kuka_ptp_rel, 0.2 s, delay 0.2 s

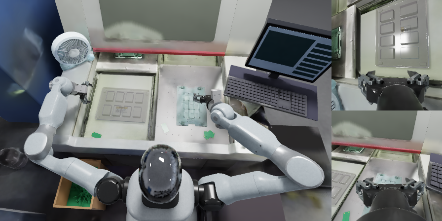R joints -74 -35 56 124 141 -18 33, 537 -210 344, 78 13 -61, 17 -98 1, 101. L joints 130 24 -96 -66 -18 -8 61, 611 492 160, 41 -17 -89, -90 3 -42, 100. Camera -104 -18 1301, 47 1 -88, 4 -100 1

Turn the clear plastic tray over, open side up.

R: PTP_REL {A1 -3.07, A2 -2.29, A3 1.88, A4 -5.16, A5 -5.65, A6 -4.90, A7 -9.96}
L: PTP_REL {A1 1.02, A2 1.31, A3 0.08, A4 1.80, A5 -0.38, A6 -0.36, A7 -0.73}
L: GRIP(78.5)
